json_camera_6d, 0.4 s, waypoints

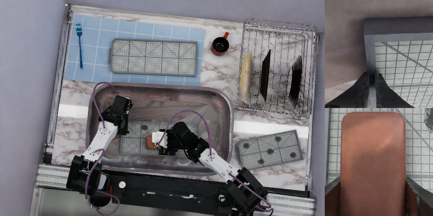R -11 149 1449, -82 6 57, 3 -99 15, 53. L -176 100 1479, 4 8 100, 100 5 -4, 7. Camera 1505, 0 -14 -99
{"right": {"position": [-0.011, 0.149, 1.449], "rotation": [-0.569, -0.137, -0.811, 0.028, -0.989, 0.147], "gripper": 0.053}, "left": {"position": [-0.176, 0.100, 1.479], "rotation": [0.050, -0.996, 0.079, 0.998, 0.047, -0.042], "gripper": 0.007}}

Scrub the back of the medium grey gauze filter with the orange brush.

{"right": {"position": [-0.065, 0.145, 1.452], "rotation": [-0.592, -0.166, -0.789, 0.048, -0.984, 0.172], "gripper": 0.011}, "left": {"position": [-0.180, 0.099, 1.489], "rotation": [0.043, -0.997, 0.066, 0.999, 0.041, -0.025], "gripper": 0.000}}
